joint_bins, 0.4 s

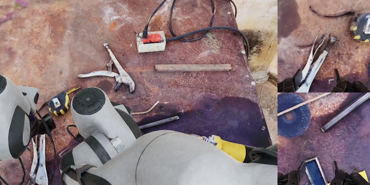R joints 80 21 -30 -129 20 147 59, 356 117 58, 1 0 -100, -41 -91 -1, 59. L joints -15 0 18 -156 0 156 -28, 399 317 61, 0 0 -100, 52 -85 0, 67. Camera 72 33 968, 46 -3 -89, -8 -100 0

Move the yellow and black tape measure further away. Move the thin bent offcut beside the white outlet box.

123 134 122 133 136 126 158 167 124 139 127 144 119 122 71 210
